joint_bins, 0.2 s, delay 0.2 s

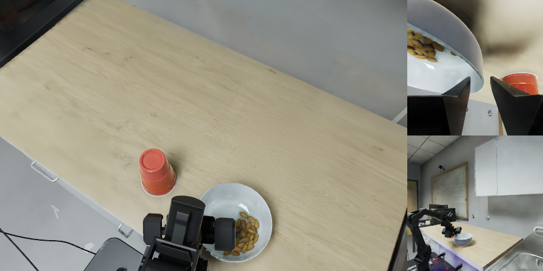R joints 16 71 49 -30 0 168, 320 89 68, 59 16 -79, -43 90 -13, 29. Camera 179 -15 756, 42 25 -87, 51 -86 0

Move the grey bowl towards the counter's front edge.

128 123 150 101 128 128 125
